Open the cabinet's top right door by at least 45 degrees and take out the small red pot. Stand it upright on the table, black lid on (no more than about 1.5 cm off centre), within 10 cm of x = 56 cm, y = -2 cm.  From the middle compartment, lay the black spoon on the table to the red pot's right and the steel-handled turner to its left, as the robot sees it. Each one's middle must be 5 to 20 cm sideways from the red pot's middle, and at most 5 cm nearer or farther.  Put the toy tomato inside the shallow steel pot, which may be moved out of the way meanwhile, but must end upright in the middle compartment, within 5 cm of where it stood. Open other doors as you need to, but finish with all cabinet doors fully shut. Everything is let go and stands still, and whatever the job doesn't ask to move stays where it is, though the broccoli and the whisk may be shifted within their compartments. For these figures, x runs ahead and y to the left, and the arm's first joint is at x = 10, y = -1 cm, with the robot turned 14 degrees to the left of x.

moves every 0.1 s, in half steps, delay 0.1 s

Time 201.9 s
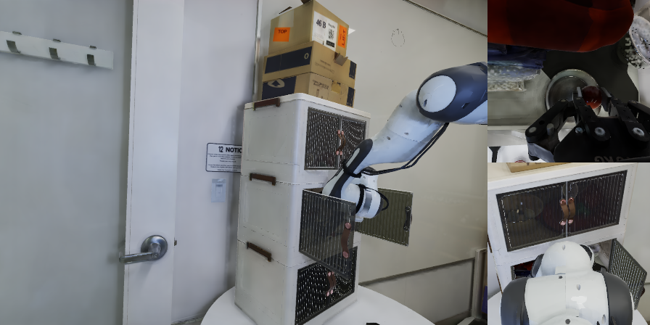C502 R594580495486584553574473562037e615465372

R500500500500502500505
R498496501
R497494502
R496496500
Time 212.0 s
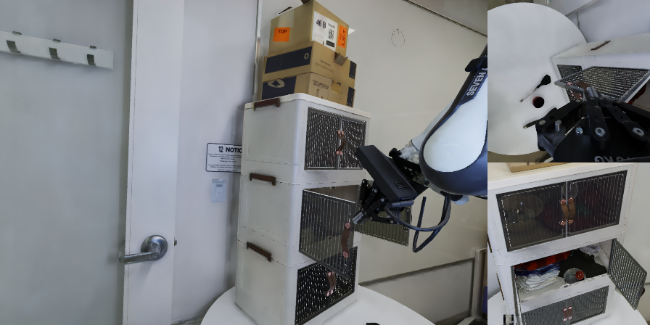C502 R569536390470576557480436574000e628412306

R435494582501498502500
R451498577
R486502569500506500500
R518502557500510500500
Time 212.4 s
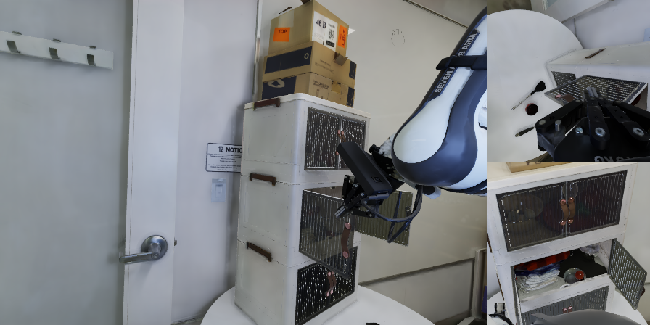C502 R561535397468576557480436574000e624413310

R541500548500514500500
R550496544502514499500
R552492543503514501500
R553492545503514501500
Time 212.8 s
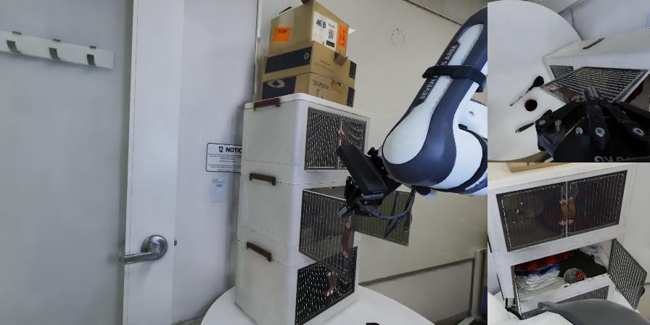C502 R567536403473576559484436575000e623413312

R555492544501516502500
R556492545503516501500
R553492548503516501500
R550492551504514502500
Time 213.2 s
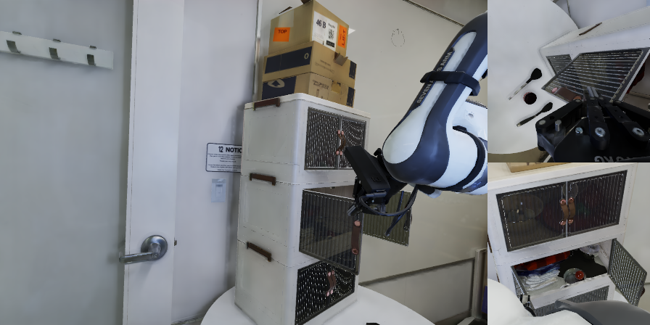C502 R575536408477576561490436576000e624413314

R546492556504514502500
R543492563505514501500
R536492567507514503500
R530492573507512503500
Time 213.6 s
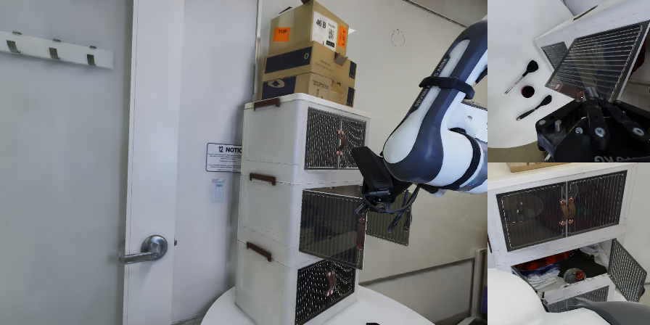C502 R583536414482576562496436577000e625413315

R526492578507510503500
R524494581507512503500
R519494585507510503500
R511496587507510503500
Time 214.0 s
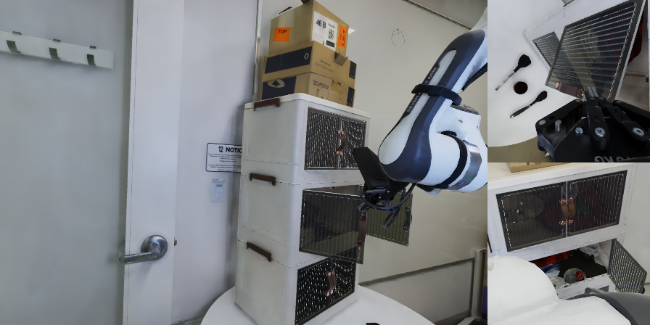C502 R589536423485575564499435576000e624414319

R508496589507508503500
R504498591505508504500
R501498593505506504500
R496500594505506504500
